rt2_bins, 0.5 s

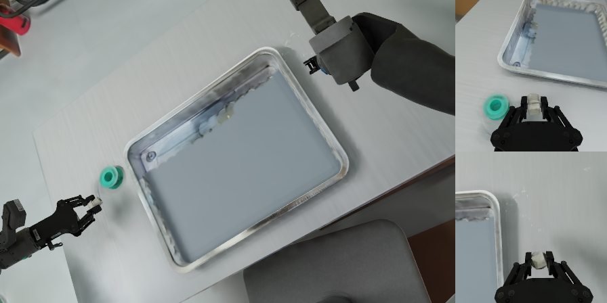R 493 -226 103, 49 10 -87, 19 -98 0, 23. L 382 358 105, 34 -80 -49, -92 -39 -1, 22. Camera 98 -245 844, 34 31 -89, -24 -88 -40

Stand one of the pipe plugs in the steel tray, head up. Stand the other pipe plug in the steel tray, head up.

0 127 130 126 128 128 128 225 128 126 127 128 128 127 226
